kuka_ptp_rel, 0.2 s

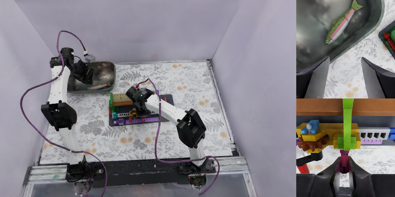R joints 45 115 96 -59 10 41, 291 -20 92, 27 2 -96, 6 -100 0, 16. L joints 4 132 137 -73 20 38, 502 310 169, 39 -32 -87, -60 -80 2, 59. Camera -81 -27 966, 48 -3 -88, -4 -100 1

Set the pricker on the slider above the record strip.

R: PTP_REL {A1 -0.06, A2 -0.46, A3 -0.68, A4 1.14, A5 -0.53, A6 -2.70}
R: GRIP(0.0)
L: GRIP(60.2)
